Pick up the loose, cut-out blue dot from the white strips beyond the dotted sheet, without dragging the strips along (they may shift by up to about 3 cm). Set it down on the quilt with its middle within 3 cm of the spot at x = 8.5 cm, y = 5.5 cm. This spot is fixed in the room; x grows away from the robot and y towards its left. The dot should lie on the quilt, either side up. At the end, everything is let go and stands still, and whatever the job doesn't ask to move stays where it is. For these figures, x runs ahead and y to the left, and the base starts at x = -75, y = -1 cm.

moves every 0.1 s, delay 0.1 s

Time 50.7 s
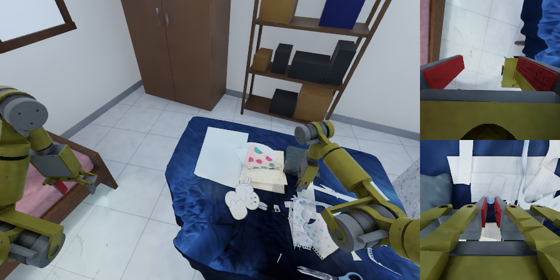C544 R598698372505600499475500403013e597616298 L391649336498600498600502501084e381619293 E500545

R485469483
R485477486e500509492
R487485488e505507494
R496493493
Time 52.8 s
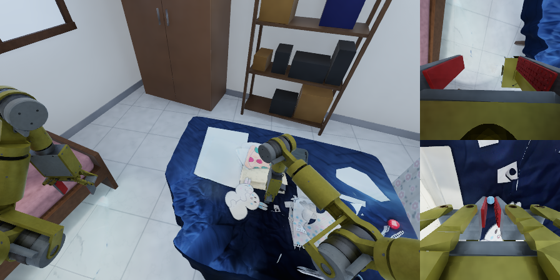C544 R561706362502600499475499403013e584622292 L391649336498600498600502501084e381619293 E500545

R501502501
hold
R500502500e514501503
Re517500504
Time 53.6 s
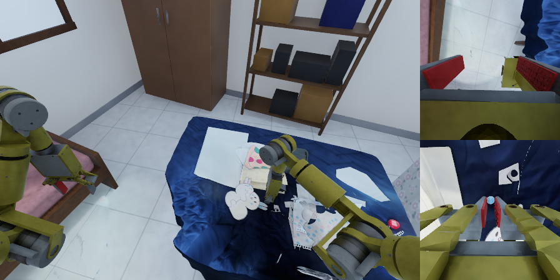C544 R561707362502600499475499403013e590622294 L391649336498600498600502501084e381619293 E500545

hold
R500500500500500500514
R500499500500500500510
R500498500500500500507
R500498500e510498504
R500490500500500500508e513496506
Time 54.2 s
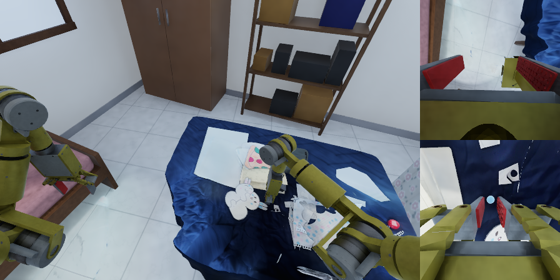C544 R561707362501600499475499403022e591621294 L391649336498600498600502501084e381619293 E500545

R503482501500500500508
R500468499500500500522
R497457497500500500518
R496458497501500500517
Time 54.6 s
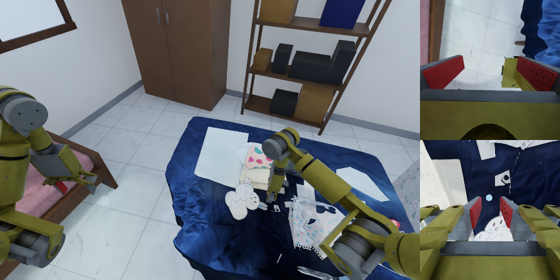C544 R562694361502600498475499403043e593620296 L391649336498600498600502501084e381619293 E500545

R496463496501500500508e507493508
R497480498500500500505e508495506
R502495501
hold
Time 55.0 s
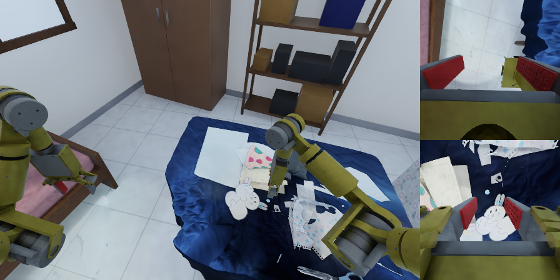C544 R560684360502600499475499403049e594618298 L391649336498600498600502501084e381619293 E500545

hold
hold
hold
hold
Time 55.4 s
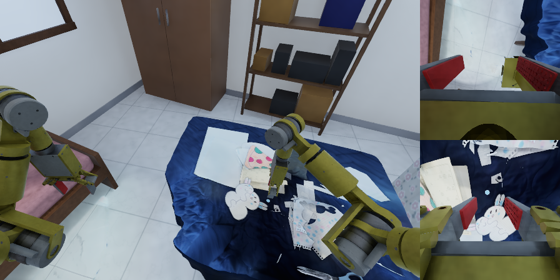C544 R560684360502600499475499403049e594618298 L391649336498600498600502501084e381619293 E500545

hold
hold
hold
hold
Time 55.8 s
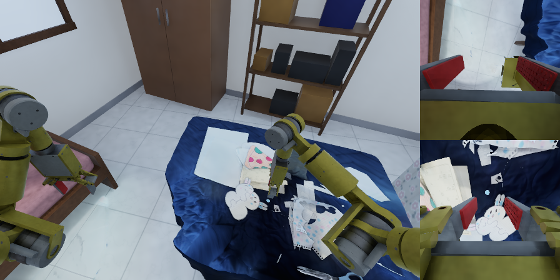C544 R560684360502600499475499403049e594618298 L391649336498600498600502501084e381619293 E500545

hold
hold
hold
hold
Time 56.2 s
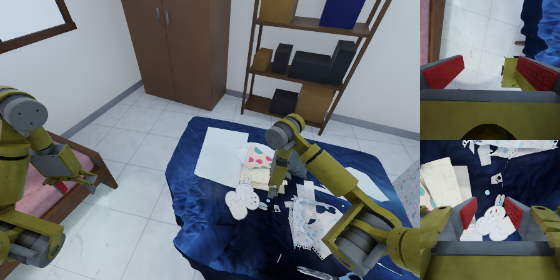C544 R560684360502600499475499403049e594618298 L391649336498600498600502501084e381619293 E500545

done
